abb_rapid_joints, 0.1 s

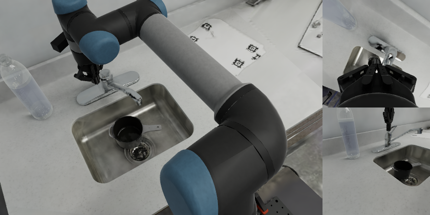R joints -178 -53 55 -92 -90 -24, 742 155 148, 0 0 -100, 43 -90 0, 1. Camera 194 277 816, 43 -30 -85, -57 -82 0
MoveAbsJ [-178.5,-53.2,55.4,-92.0,-89.9,-23.8], vmax, fine, tool0;
g_MoveTo 1.2;

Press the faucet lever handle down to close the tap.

MoveAbsJ [-178.6,-53.9,56.7,-92.5,-89.9,-23.8], vmax, fine, tool0;
g_MoveTo 0.3;
